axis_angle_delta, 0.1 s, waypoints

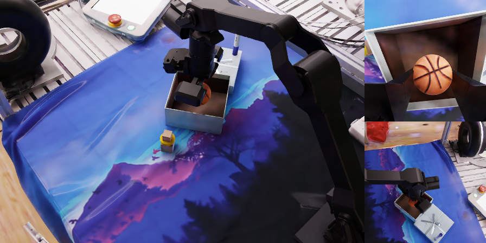R 453 -12 66, 0 0 -100, 48 -88 0, 50. Camera 46 397 711, 45 -40 -80, -64 -76 1

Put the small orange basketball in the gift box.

position: 0.0 0.0 -0.8; rotation: 0.11 0.91 -0.40 0.5; gripper: 4.7
